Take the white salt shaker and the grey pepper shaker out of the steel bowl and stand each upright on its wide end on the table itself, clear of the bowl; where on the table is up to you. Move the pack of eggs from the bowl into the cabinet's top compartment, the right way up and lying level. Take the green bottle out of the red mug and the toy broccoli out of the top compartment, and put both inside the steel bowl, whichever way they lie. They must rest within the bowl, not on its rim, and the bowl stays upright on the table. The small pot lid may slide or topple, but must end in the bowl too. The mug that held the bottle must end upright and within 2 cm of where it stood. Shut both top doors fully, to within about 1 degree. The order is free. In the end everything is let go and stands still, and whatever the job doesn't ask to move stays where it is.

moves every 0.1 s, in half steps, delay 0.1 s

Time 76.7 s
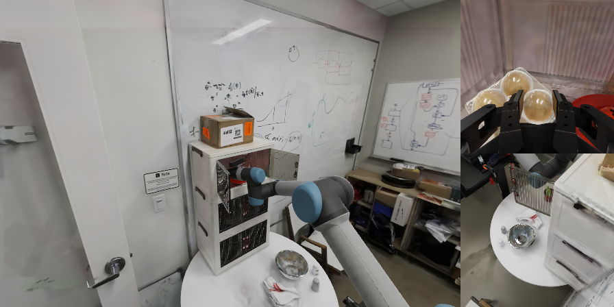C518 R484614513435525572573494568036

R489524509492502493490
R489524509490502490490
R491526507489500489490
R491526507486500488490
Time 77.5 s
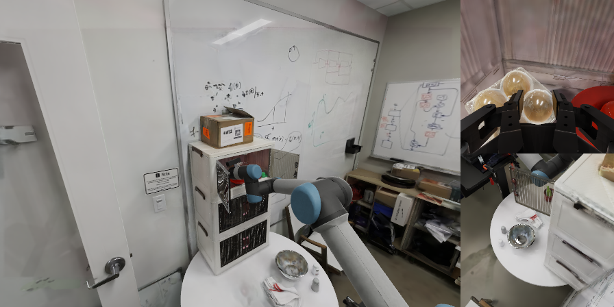C518 R481618515438536570573494568036

R495510504492500493490
R495508504491500492490
R497508502490500490490
R497508502489500489490
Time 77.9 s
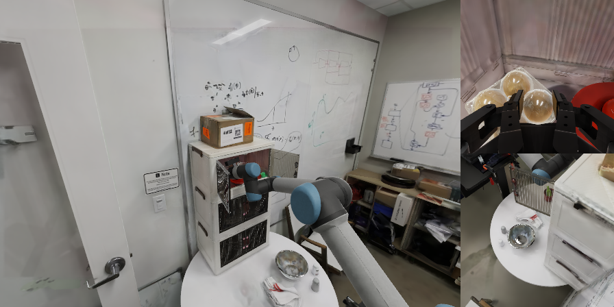C518 R481620515439540568573494568036

R497506502487500487490
R497504502489500489490
R497504502489500489490
R498504501489500489490
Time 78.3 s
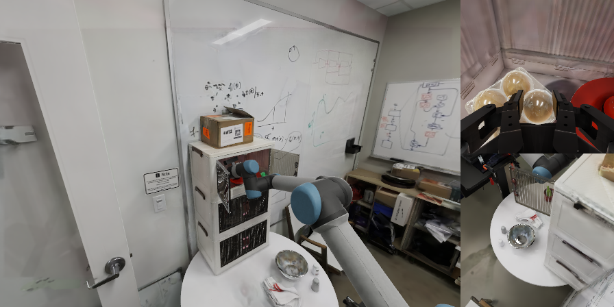C518 R481621515441547566572495569036

R498504501489500489490
R498502501491500492490
R498502501491500492490
R498500501491500492490
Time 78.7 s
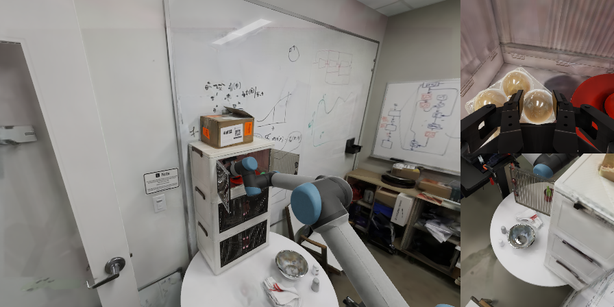C518 R480622516443552564572495569036

R498500501494500495490
hold
hold
hold
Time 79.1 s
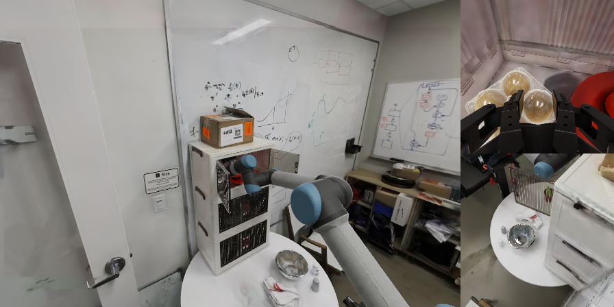C518 R480622516444556562572495569036

hold
hold
hold
R500500500500500500516
